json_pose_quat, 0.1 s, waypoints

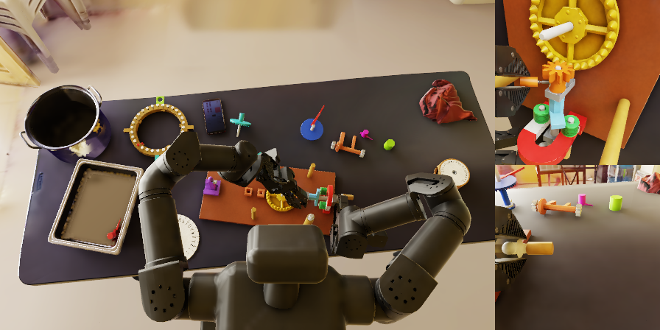R 359 -259 51, 80 -12 -59, -58 8 -81, 24. L 339 -111 85, -29 -51 -81, 20 -86 47, 12. Camera -47 52 1351, 39 2 -92, 1 -100 -2
{"right": {"position": [0.359, -0.259, 0.051], "rotation": [0.297, -0.584, 0.673, -0.343], "gripper": 0.024}, "left": {"position": [0.339, -0.111, 0.085], "rotation": [0.256, 0.951, 0.058, -0.167], "gripper": 0.012}}

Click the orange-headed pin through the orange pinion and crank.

{"right": {"position": [0.358, -0.260, 0.052], "rotation": [0.295, -0.587, 0.673, -0.340], "gripper": 0.000}, "left": {"position": [0.353, -0.111, 0.075], "rotation": [0.255, 0.951, 0.058, -0.163], "gripper": 0.000}}
